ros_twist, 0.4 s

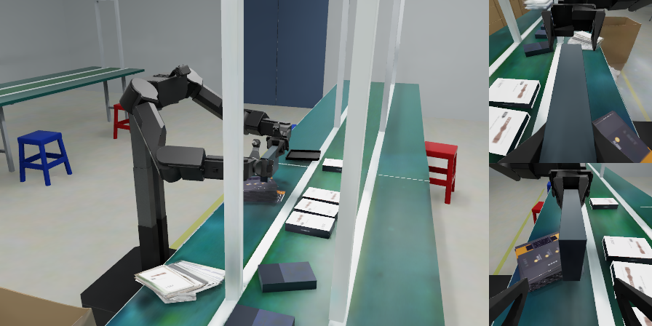R 493 -118 221, 0 94 -35, 100 0 0, 91. L 494 58 216, 1 -94 -35, -100 -1 0, 30. Camera 993 -1665 832, -32 88 -34, 94 34 0

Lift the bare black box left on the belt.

right_twist: {linear: {x: 0.005, y: 0.124, z: -0.012}, angular: {x: 0.03, y: -0.01, z: -0.01}}
right_gripper: {position: 0.060}
left_twist: {linear: {x: 0.000, y: 0.000, z: 0.000}, angular: {x: 0.00, y: 0.01, z: 0.01}}
left_gripper: {position: 0.000}
